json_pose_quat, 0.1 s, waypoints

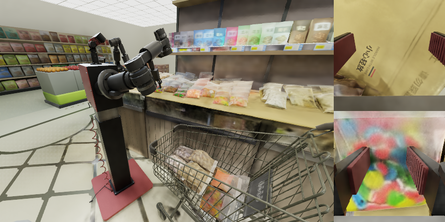R 506 118 45, 42 21 -88, 44 -90 -1, 44. L 379 449 151, 28 -3 -96, -65 -74 -17, 86. Camera -266 -973 360, 58 71 -40, 78 -63 0
{"right": {"position": [0.506, 0.118, 0.045], "rotation": [0.057, -0.946, -0.217, -0.233], "gripper": 0.044}, "left": {"position": [0.379, 0.449, 0.151], "rotation": [0.037, -0.922, 0.359, -0.139], "gripper": 0.086}}

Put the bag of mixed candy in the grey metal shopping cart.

{"right": {"position": [0.502, 0.114, 0.061], "rotation": [0.058, -0.946, -0.216, -0.235], "gripper": 0.000}}
